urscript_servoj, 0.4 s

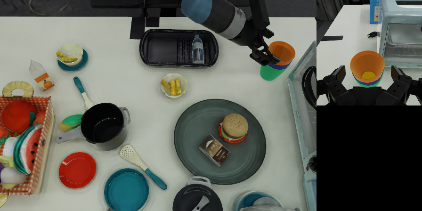R joints -190 -79 134 -131 -35 -107, 421 263 134, 0 83 -56, 100 -1 -1, 85. Camera 924 -56 743, -47 0 -88, 0 100 0
servoj([-3.3233, -1.3761, 2.3420, -2.2790, -0.6165, -1.8718])
rq_move(0)

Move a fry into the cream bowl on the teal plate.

servoj([-3.4850, -1.5643, 2.4262, -2.3851, -0.8890, -1.3592])
rq_move(77)
